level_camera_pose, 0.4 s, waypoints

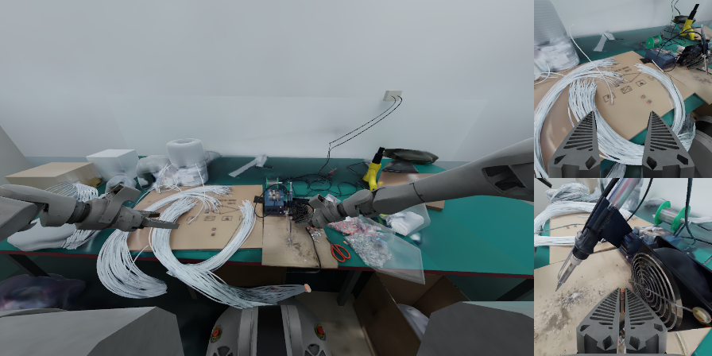R 161 561 565, -59 70 40, 50 -7 86, 8. L -403 442 455, 35 71 62, 88 0 -48, 119. Base. Camera 586, 1 47 88, 100 -1 0
R540640391441570540550493586008 L399611364535571562588500452119 B500500500

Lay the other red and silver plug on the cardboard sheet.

R540640391441570539550494586005 L399610364534571562588500452119
